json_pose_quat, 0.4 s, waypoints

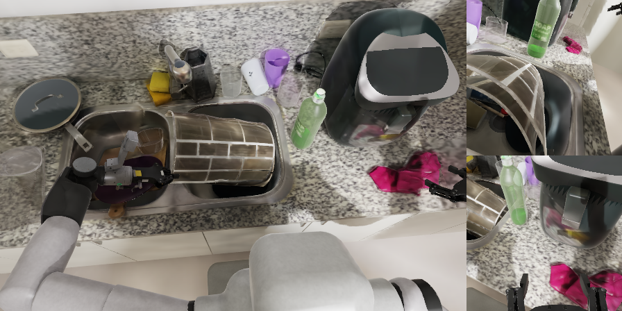R 266 -429 432, 76 30 -58, 38 -92 2, 70. L 410 269 240, 10 -89 -44, -91 -26 32, 3. Camera 37 116 1123, 44 -4 -90, -9 -100 0
{"right": {"position": [0.266, -0.429, 0.432], "rotation": [0.081, -0.870, -0.177, -0.454], "gripper": 0.070}, "left": {"position": [0.410, 0.269, 0.240], "rotation": [0.420, 0.725, -0.442, 0.322], "gripper": 0.003}}

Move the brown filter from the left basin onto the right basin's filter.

{"left": {"position": [0.410, 0.269, 0.241], "gripper": 0.020}}
